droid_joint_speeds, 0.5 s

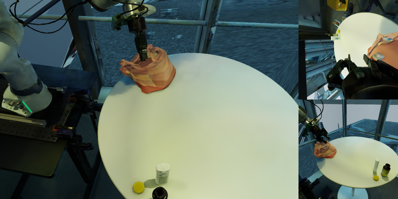R joints 12 9 26 -127 -55 107 43, 495 153 193, 33 -67 -66, -29 60 -75, 55. Camera 655 -604 862, -11 63 -77, 98 18 0

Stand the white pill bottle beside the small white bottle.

[0.14, 0.21, 0.05, 0.10, 0.11, 0.16, 0.64, 0.38]
